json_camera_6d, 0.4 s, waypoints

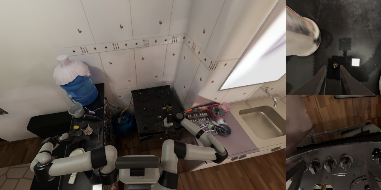R 185 294 1026, 8 63 78, -100 2 8, 89. L -508 355 1003, 40 39 83, 24 83 -50, 19. Camera 1159, -3 -63 -77
{"right": {"position": [0.185, 0.294, 1.026], "rotation": [-0.037, 0.780, -0.624, -0.996, 0.019, 0.083], "gripper": 0.089}, "left": {"position": [-0.508, 0.355, 1.003], "rotation": [0.885, -0.399, -0.241, 0.238, 0.831, -0.503], "gripper": 0.019}}

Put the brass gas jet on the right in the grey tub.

{"right": {"position": [0.182, 0.295, 1.025], "rotation": [-0.037, 0.780, -0.624, -0.996, 0.018, 0.082], "gripper": 0.089}, "left": {"position": [-0.506, 0.362, 1.013], "rotation": [0.889, -0.399, -0.224, 0.240, 0.824, -0.514], "gripper": 0.021}}
